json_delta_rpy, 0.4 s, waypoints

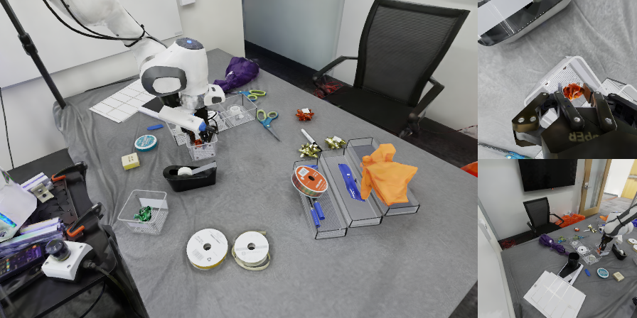R 554 -48 40, -5 11 -99, -43 89 12, 44. Camera 271 -752 633, 39 63 -67, 81 -58 -7

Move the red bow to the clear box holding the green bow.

{"arm": {"position": {"x": 5.7, "y": 0.9, "z": -4.9}, "rotation": {"roll": 0.9, "pitch": -1.6, "yaw": 0.3}, "grip": 0.36}}
